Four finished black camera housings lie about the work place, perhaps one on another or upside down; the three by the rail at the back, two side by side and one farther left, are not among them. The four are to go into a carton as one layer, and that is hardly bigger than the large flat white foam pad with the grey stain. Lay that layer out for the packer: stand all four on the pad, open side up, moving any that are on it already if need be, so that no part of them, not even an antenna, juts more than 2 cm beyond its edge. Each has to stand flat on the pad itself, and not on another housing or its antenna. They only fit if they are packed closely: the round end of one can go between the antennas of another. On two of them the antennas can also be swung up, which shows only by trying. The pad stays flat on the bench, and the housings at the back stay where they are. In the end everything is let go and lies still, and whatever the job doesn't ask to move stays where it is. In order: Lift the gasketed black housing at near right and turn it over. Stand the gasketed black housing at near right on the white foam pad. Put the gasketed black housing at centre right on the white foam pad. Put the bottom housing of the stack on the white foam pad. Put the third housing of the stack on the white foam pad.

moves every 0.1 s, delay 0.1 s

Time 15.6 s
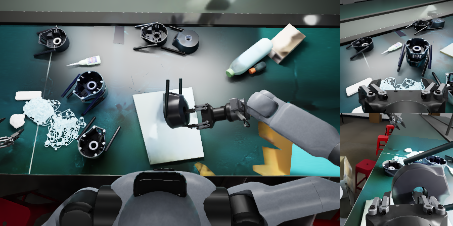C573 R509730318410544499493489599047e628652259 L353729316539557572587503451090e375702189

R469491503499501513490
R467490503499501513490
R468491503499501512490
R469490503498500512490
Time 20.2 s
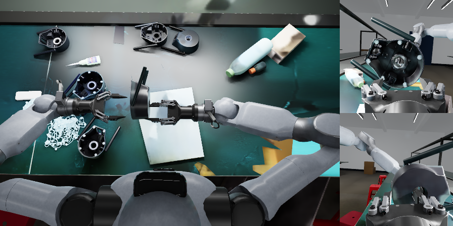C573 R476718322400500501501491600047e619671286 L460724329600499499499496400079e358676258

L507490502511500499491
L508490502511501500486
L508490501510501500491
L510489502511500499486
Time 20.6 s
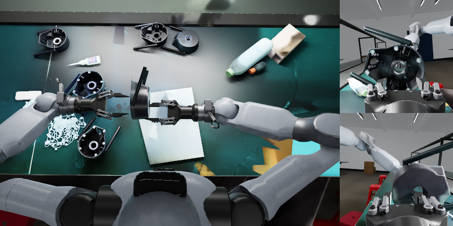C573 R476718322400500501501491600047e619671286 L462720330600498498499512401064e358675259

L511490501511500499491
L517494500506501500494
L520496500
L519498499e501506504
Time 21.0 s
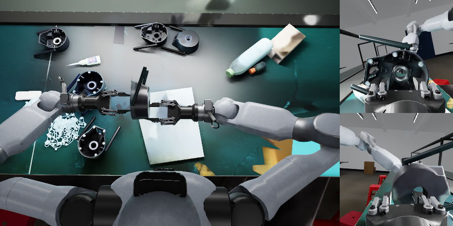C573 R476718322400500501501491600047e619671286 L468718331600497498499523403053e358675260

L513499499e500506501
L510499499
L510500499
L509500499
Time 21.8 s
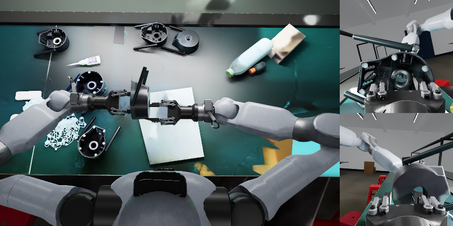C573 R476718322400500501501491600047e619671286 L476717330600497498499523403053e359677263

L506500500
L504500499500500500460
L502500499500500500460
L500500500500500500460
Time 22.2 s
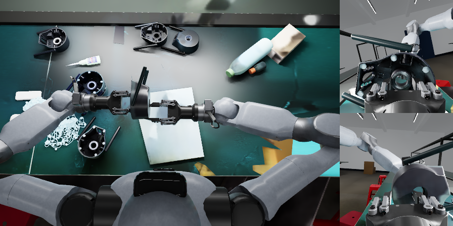C573 R476718322400500501501491600047e619671286 L477717330600497498499523403045e359677263

L500500500500500500460
L500500500500500500460
hold
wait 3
R500500500500500500515
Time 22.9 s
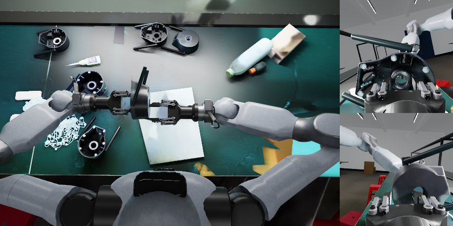C573 R476718322400500501501491600047e619671286 L477717330600497498499523403045e359677263

R500500500500500500515
R500500500500500500513
hold
hold
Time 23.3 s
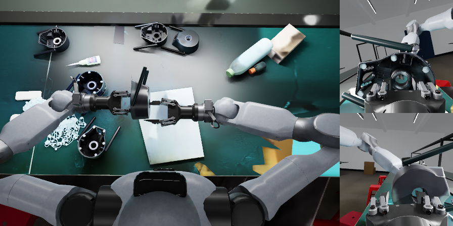C573 R476718322400499501501490600060e620671285 L477717330600497498498523403045e359677263

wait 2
R513501500
R525501500
R534500502 L490501499
R536499503500501498500e519504465 L480502499501501501490
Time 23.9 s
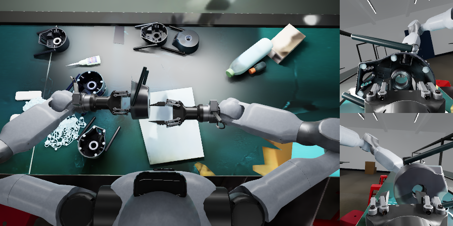C573 R482719321400500500500491600060e623671280 L477717330600497497498523403045e359677263

R535500504500501497500e518505465 L476503502502501502490
R535499503501501496500 L484505501505503505490
R536500502500501495500 L491508499507505507490
R536499503501501495500 L494508498508506508490
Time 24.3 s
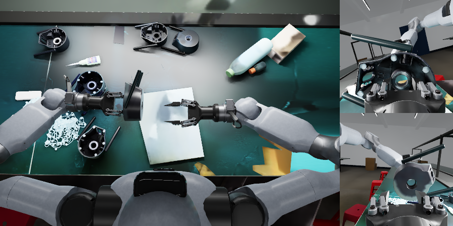C573 R497719321400505501500491600060e629672266 L470720329600503493492527404045e358676261

R536500503500501494500 L499508498508507508490
R537500503500501493500 L502507498508507508490
R536499503501500494500 L504508498508507508490
R536499503501500494500 L504508498507507508490
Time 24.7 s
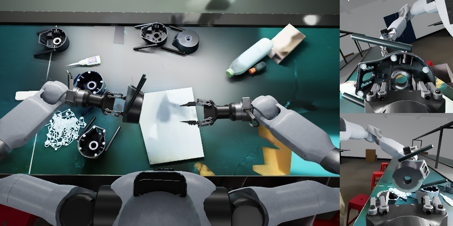C573 R511719321401513501499491600060e633672253 L470724327597516484479536409045e359676264

R537499504501501493500 L504508497507507509490e502503507
R537498504501501493500 L504508497508507509490e502504506
R537498504501501493500 L505507497508507507490
R537499504501501493500 L506509495507507508490
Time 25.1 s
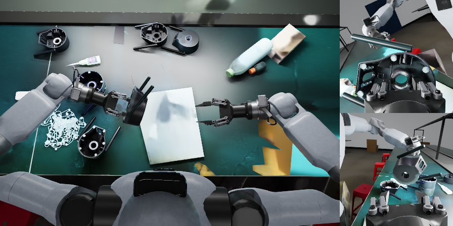C573 R526719321403523500498492600060e634674243 L471728326593530477466542416045e360676267

R537499504501501494500 L505509495507507508490
R537499503501501494500 L506507496508508508490
R538499503501501493500 L506508496508508508490
R536498504501501493500 L506507496507507508490
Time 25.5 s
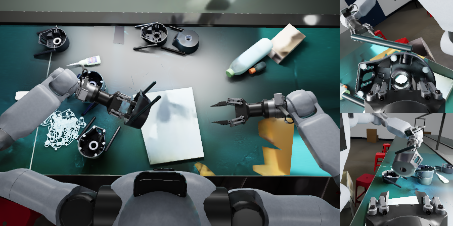C573 R541720320405532500497492600060e634677236 L472733324585544472452545425045e362675271

R536498504501501493500 L506509495508508509490
R538498503500501493500 L506511494510510511490e505501512
R525498503500501496500 L505506495507507507490e503503508
R509498504 L507506495507507507490
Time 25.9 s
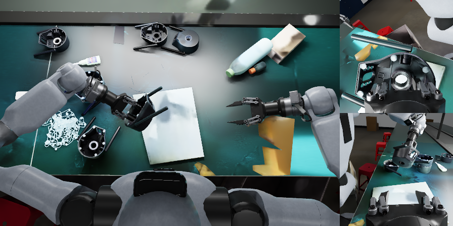C573 R555720321409541501497492600060e634678232 L474737322575558469438546437045e364674275

L505513494509509511490
L508512492511511512490
L508512493511511512490
L508512492510512512490
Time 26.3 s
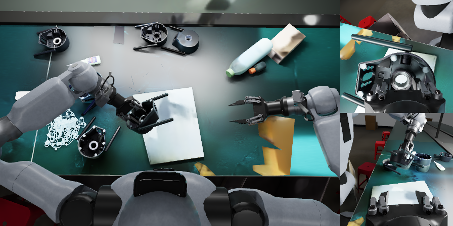C573 R556719321409541501498492600060e634678232 L475743320561573469424542451045e366673280

L508512492511512512490
L507513493511511512490
L507513492511511512490
L507513492511512513490
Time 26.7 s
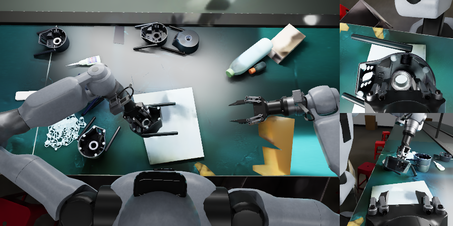C573 R556719321409541501498492600060e634678232 L478749318542587474411534470045e371670288

L507514491510512513490
L507514491510511513490
L505514492510511512490
L504509494506507507490e517484515
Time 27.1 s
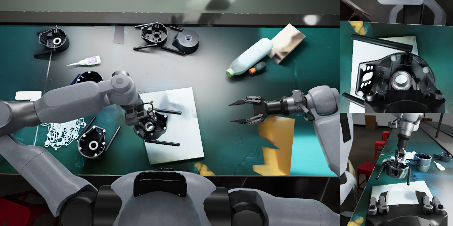C573 R556719321409541501498492600060e634678232 L480754316522596484403520489045e379666297

L502508495505506506490e517483513
L500508497506506508490
L502508494505506508490
L502506496504505506490
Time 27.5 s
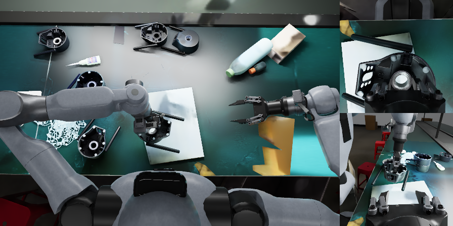C573 R556719321409541501498492600060e634678232 L481757314511599490401511499045e387661304

L501506498504504505490
L501506498504504505490e517485509
L501506497504504505490e520482510
L500505498504504505490
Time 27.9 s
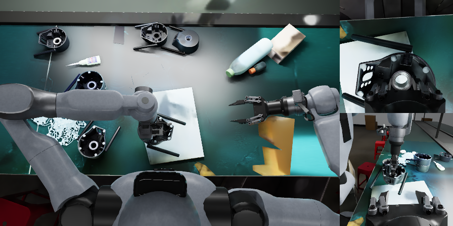C573 R556719321409541501498492600060e634678232 L482760313503600496400504506045e393658308

L499504499502503503490
L499502499
hold
hold
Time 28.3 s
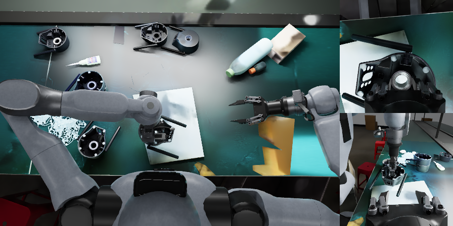C573 R556719321409542501498492600060e634678232 L483761312500600498400500509045e397656310

L498510502
L497520502502500501490
L498527499
L499529498
L499528498
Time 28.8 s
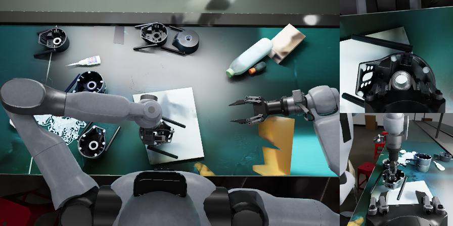C573 R556719321409542501498492600060e634678232 L482768313500600501400500509045e398658311

L498527499e507510507
L499522499
L498518500
L499512500
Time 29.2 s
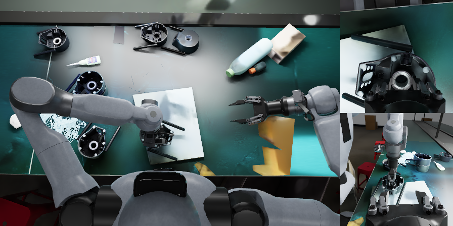C573 R556719321409542501498492600060e634678232 L482778313500600500400500509045e401662314

L499508500
L500504500500500500514
L500502501500500500508
L500501501500500500506
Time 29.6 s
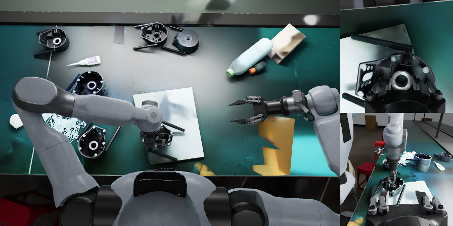C573 R556719321409542501498492600060e634678232 L482780313500600500400500509049e401664314

hold
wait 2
L499489500
L499477499
L498461503
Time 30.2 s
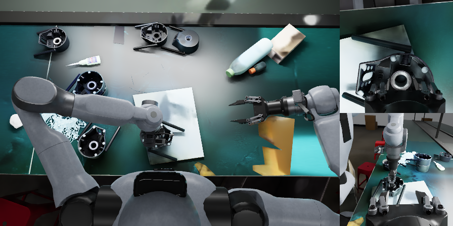C573 R556719321409542501498492600060e634678232 L481778313499600499400499509053e400662313

L496453506
L490456513
L484463516
L488480511
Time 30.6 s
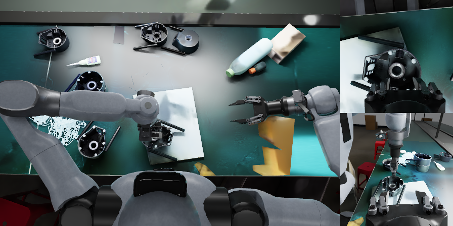C573 R556719321409542501498492600060e634678232 L478762315499600499400499510053e395654308

L497493506e498491495
Le503494500
hold
hold
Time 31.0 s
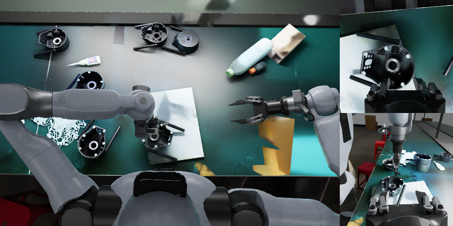C573 R556719321409542501498492600060e634679232 L476758317500600500400500509053e392651305

hold
R509500500500504500500 L493490505500498500500
R518500500500509500500 L486481511500495500500
R523499501500512501500 L478482520500492500500
R523499501501512501500 L474489524500491500500e484491481
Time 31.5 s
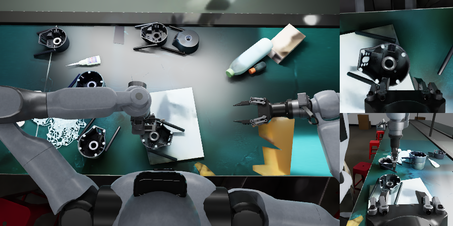C573 R561720321409542508506492600060e634681226 L472754320499600499400499505053e389650302

R524499501501512500500 L471493525500490500500e485491481
R514499500500507500500 L481496516501493500500
R513498501500507500500 L481498515501493500500
R519499501500510500500 L475499518500492500500
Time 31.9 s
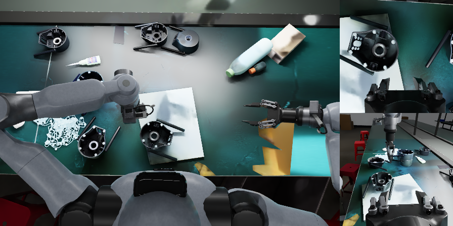C573 R569720321411542521519492598060e631686216 L464752327499600499400499494053e384647296

R524499501501512500500 L469498524500490500500e489496486
R515499500501507500500 L480498517500493500500e496492491
R512499500500506500500e496497487 L480498516500493500500
R514500500500507500500e496495485 L475499519500492500500
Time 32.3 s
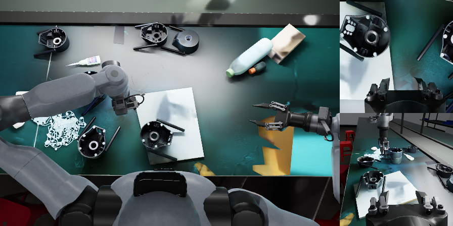C573 R576719322415542532531491595060e629690209 L455751335500600499401499484053e381647292

R517500499500509501500 L469498524500489500500
R510500499500506501500 L480499516500493500500
R503500500 L480499516500493500500e499494495
L475499519500492500500e499493494
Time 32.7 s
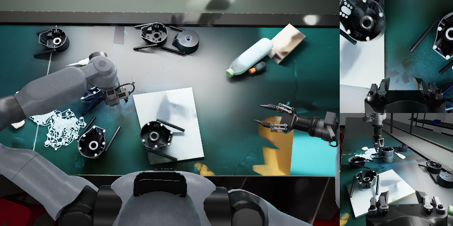C573 R582719322418541540540491591060e627689204 L446751342500600499404500473053e378648289

Re501491500 L468497525500490500500
Re501489500 L480498516500493500500
L479499516500493500500
L475499518500492500500
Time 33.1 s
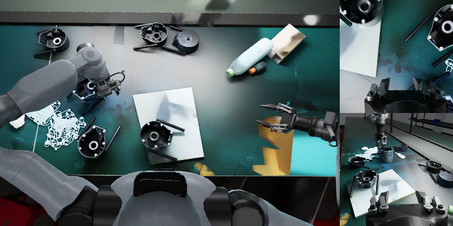C573 R582719322418541540540492591060e627687204 L437750350500600499407500463053e377646288

L469499523500489500500e501496499
L480500514500493500500e503493500
L479498516500493501500
Re501490500 L475498520500492500500
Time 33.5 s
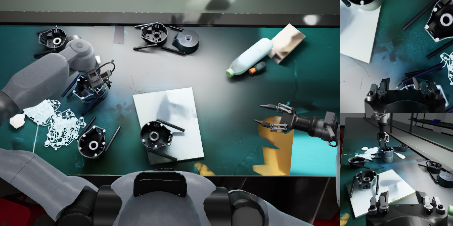C573 R582719322418541540540492591060e627687204 L428749356500600498412500453053e377645287

Re501489501 L468499524500490500500
L479501514500493500500
L479500515500493500500
L477499518499492500500e507496507
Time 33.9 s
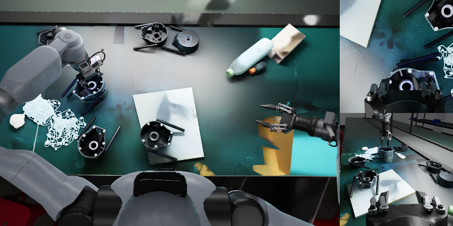C573 R582719322418541540540492591060e628684204 L419749364501600499417500444053e378646288

L474499519499492501500e508495508
L478499516500493501500
Re501491501 L482499513500494500500
Re501490501 L485501509500496500500
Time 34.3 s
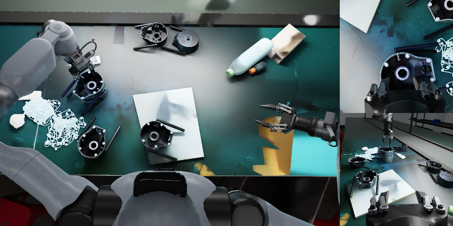C573 R582719322418541540540491591060e628684204 L410748371501600498423500436053e380645291

L489501508500497500500
L491501506500497500500
L493501505e506495504
L494501504500498501500e506494504
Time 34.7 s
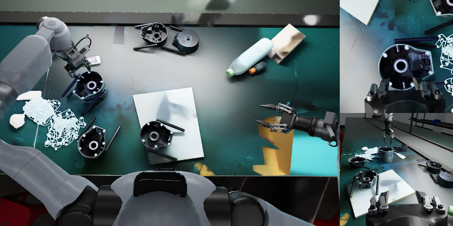C573 R582719322418541540540491591060e628682204 L406748374502600498426500433053e381646292

L493499504
L494499504500498500500
Re501491501 L494500504500497500500
Re501491501 L495501503
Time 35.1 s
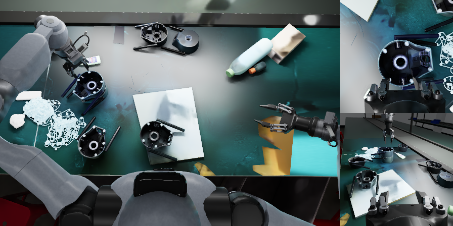C573 R581719322418541540540491591060e628682204 L404748376501600499428500431053e382645293

L498501501
hold
hold
hold
L506509493
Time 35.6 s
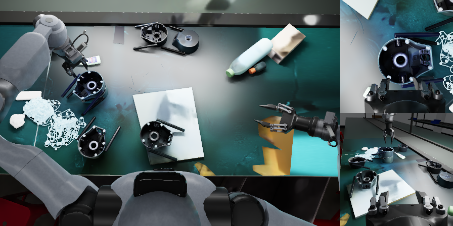C573 R581719322418541540540492591060e628680204 L404748376501600499429500430053e382645293

L511516488
L515522483
L515524483
L510528488
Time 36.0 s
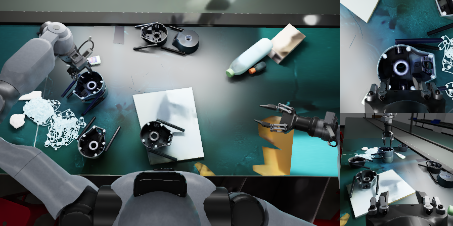C573 R582719322418541540540492591060e628680204 L408754372501600499429500430053e381646293

L503531494
L499529497
L499525498
L500515500
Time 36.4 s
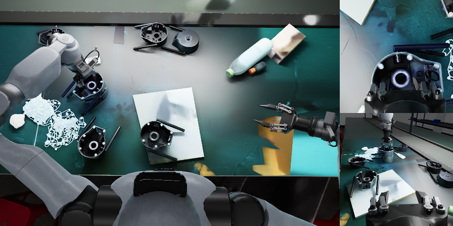C573 R582719322418541540540492591060e628680204 L410765370501600498429500430053e381649294

L499508500
L499503501500500500460
L499501501500500500460
L500500500500500500460
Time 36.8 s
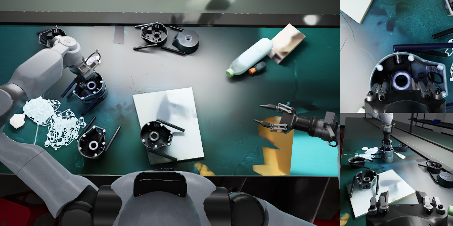C573 R582719322418541540540492591060e628680204 L409768370501600498429499430043e382651295

L500500500500500500460
L500500500500500500460
L505491497
L509482495
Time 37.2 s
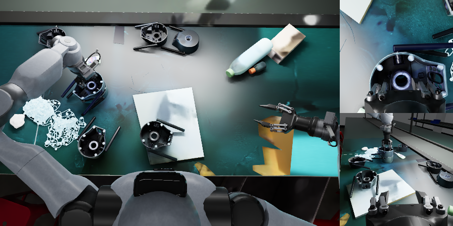C573 R582719322418541540540492591060e628680204 L409768370501600498429499430043e382650295

L517474493
L521471492
L516481495
L507491499
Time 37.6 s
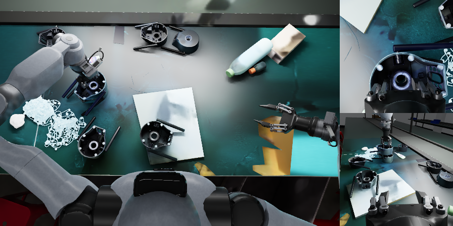C573 R582719322418541540540492591060e628680204 L415759367501600498429499430043e381646293

L501498500
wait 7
L509499500500502501490e503499503
L536498500500510502490e514498514
L575499496500520503490e529497529
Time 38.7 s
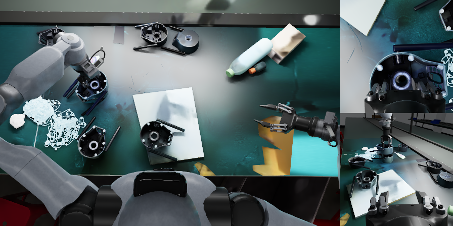C573 R582719322418541540540492591060e628680204 L418758366500600498427498432043e383646294

L610501485499529504490e544499540
L632504467498535504490e556504546
L645507446498539502490e566510547
L646508424498542500490e571516543
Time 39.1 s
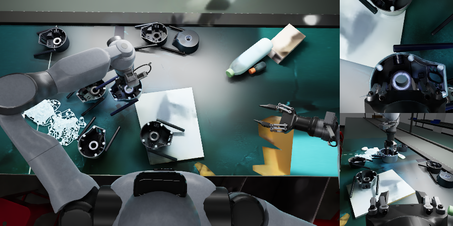C573 R582719322418541540540492591060e628680204 L462758358493600499406493466043e400646308

L587505446498526499490e544512524
L578503438498524497490e543514519
L586500422499528497490e554519520
L598497397496534494490e565522520
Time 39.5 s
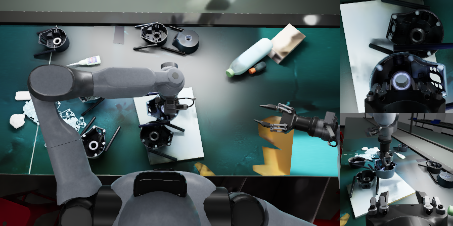C573 R582719322418541540540492591060e628680204 L501759333494600501400494507043e421651319

L567495417497526494490e548519512
L537496449499515496490e529513506
L515498477499506499490e513506502
L503500495
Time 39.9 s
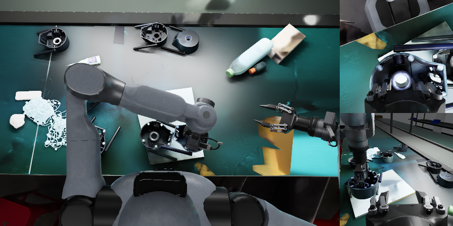C573 R582719322418541540540492591060e628680204 L524758304500600498407500537043e439657324

hold
hold
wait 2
L501512500
L501523501
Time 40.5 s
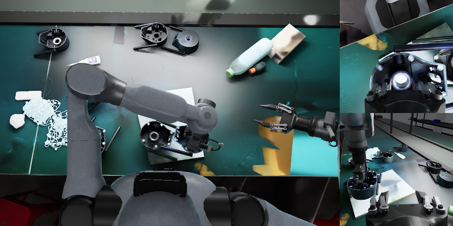C573 R582719322418541540540492591060e628680204 L525758304500600498407500537043e440658324

L499532499
L498534499
L498534499
L498534499
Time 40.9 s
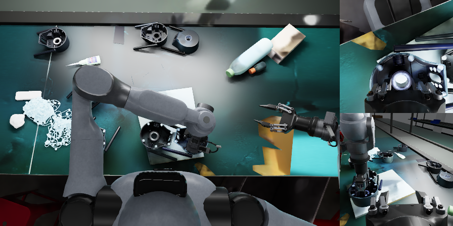C573 R582719322418541540540492591060e628680204 L525770304500600498407501538043e442664325

L499528499
L498522499e500526502
L499513500e498524502
L501508498
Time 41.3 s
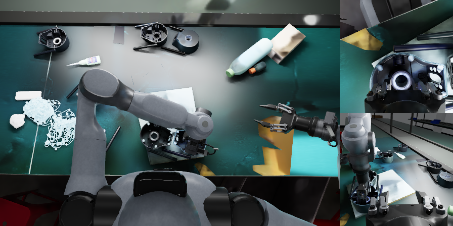C573 R582719322418541540540492591060e628679204 L525780305499600499407500538043e443671326

L501503499500499500514
L501502499500499500510
L501501499500500500508
hold
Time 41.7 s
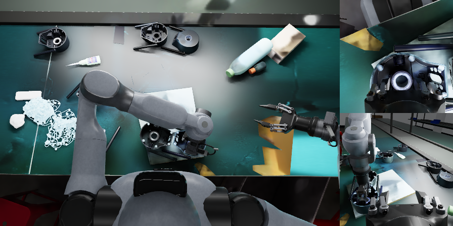C573 R582719322418541540540492591060e628679204 L525781304499600498407500537051e443674326

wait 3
L500489500
L500477500
L498461503
L494453505e485473497
